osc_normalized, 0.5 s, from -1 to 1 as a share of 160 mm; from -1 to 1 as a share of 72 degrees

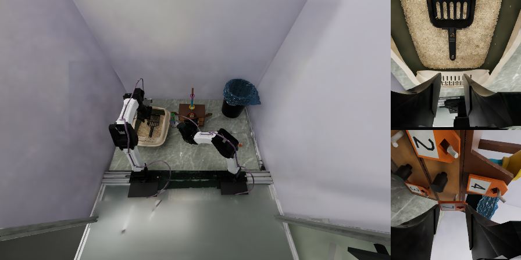R 395 -51 133, 93 -20 -30, 30 -2 95, 46. L 376 320 161, 19 -4 -98, -10 -99 2, 36. Camera -164 2 957, 50 -5 -86, -2 -100 4

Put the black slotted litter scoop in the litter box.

[-0.010, 0.002, 0.004, -0.001, 0.000, -0.001, 0.20, -0.003, 0.005, 0.005, -0.001, -0.005, 0.007, 0.15]
